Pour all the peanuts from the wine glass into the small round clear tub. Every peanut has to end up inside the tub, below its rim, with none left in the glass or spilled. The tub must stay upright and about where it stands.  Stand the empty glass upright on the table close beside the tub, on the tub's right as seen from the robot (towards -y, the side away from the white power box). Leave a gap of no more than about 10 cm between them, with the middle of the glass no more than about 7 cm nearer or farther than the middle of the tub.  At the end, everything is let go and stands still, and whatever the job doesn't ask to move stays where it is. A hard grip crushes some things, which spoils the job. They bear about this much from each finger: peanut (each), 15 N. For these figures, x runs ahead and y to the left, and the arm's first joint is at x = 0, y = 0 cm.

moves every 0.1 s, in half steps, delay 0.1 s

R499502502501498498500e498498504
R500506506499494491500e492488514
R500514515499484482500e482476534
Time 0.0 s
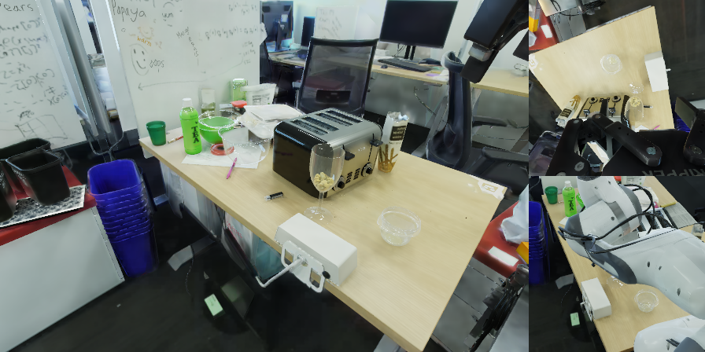C532 R568518337506595530412519457088e658452242

R498524525498474469500e466462555
R494534536496464457500e450448579
R486540548494456446500e431438604
R479546561491448438500e409434627
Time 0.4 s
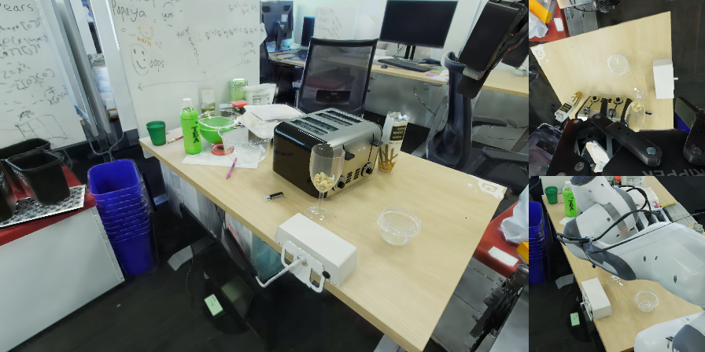C532 R569523340515593533421531447088e655448248

R473554571489442428500e388436644
R463562580486436423500e370446658
R453572587487432417500e351462666
R444584594486430414500e337480669
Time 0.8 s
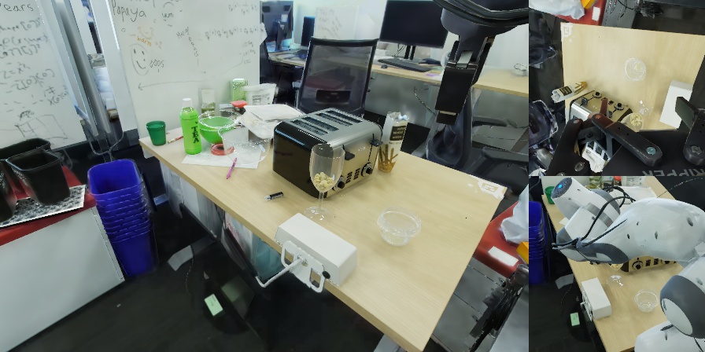C532 R568530347532587538449549430088e645441261

R432596595485428410500e323504667
R423606598486426408500e313528659
R413616596489426407500e305552647
R407624589490428409500e308576630
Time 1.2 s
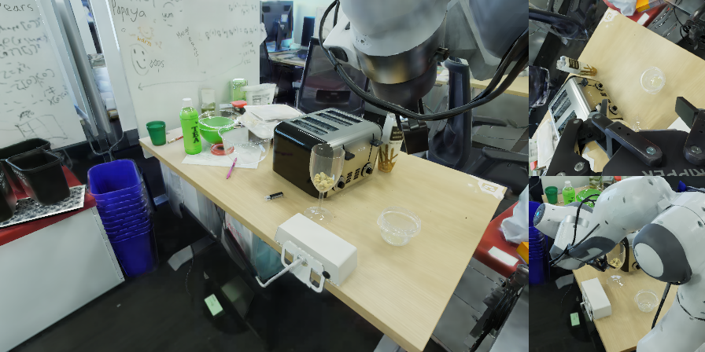C532 R560546361551568552510556418088e621440285

R402632579491430412500e314596614
R399636566492432414500e326610597
R402636555497436419500e340622579
R406630543498440426500e356626561
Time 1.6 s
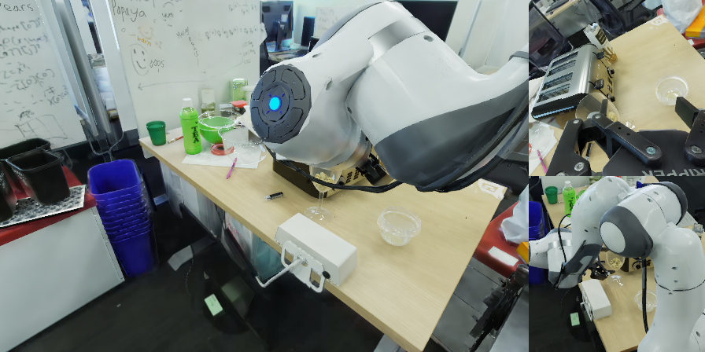C532 R550564370553551568555540427088e599449300

R414624536500448433500e375624546
R423610529502454442500e396616533
R434590523503462451500e415602521
R447568519505470461500e436584513
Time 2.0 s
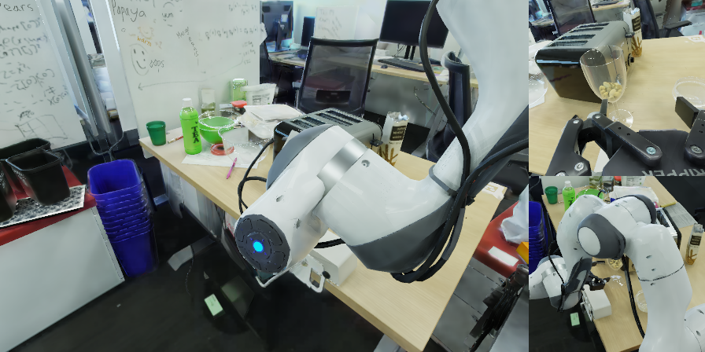C532 R539586374544534583586512450088e580467308

R459540515505480472500e456560506
R470514514505490483500e474536500
R477498514504496491500
R481488514504498495500
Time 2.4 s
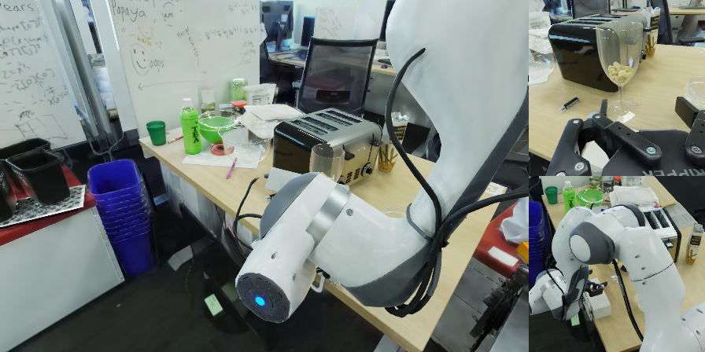C532 R535595375539528588591501459088e573475310

R484484513
R488486512
R489488511
R490490509
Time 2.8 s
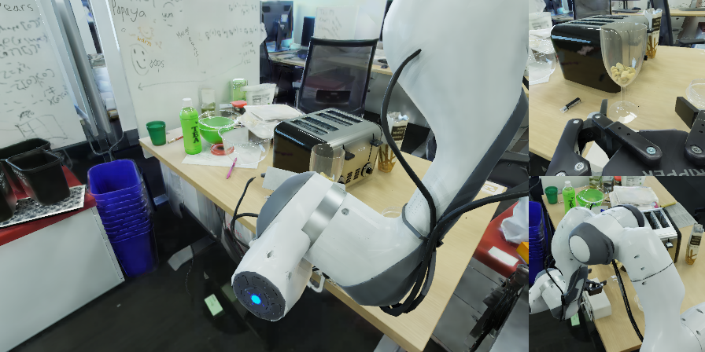C532 R534595375539528588592500460088e573476309

R494494504
R497498501
hold
hold
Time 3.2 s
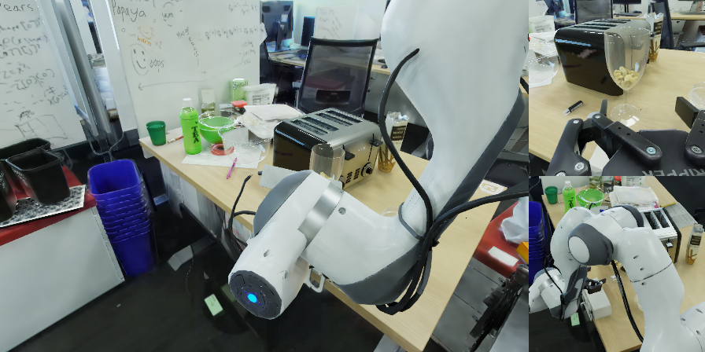C532 R533593376538526589592500460088e573476309

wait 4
R502500510
R508500518
R511504546
R517508570
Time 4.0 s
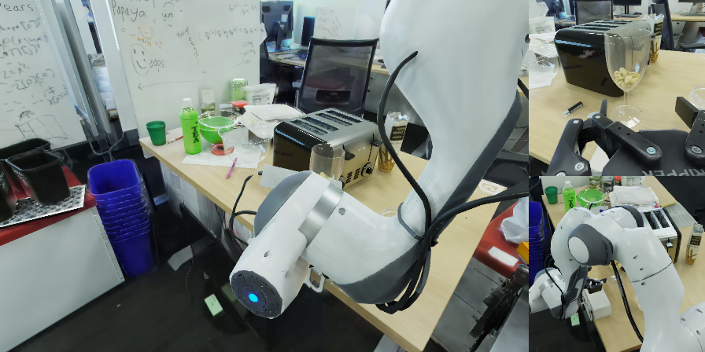C532 R533593378538525589592500460088e573477310

R522512589
R525518592495500502500
R522520583492500503500
R520520567492500503500
